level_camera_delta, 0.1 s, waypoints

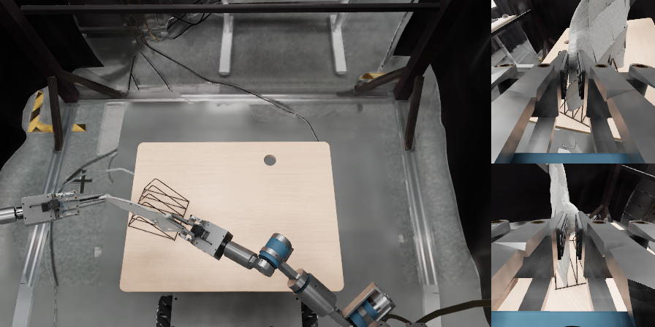R -237 1162 349, -78 39 49, 50 -8 86, 8. L -479 1162 416, 88 35 32, 26 21 -94, 9. Camera 1419, -1 91 42, 100 1 0

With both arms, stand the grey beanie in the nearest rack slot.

R500508499498501500492 L501507500499500499491
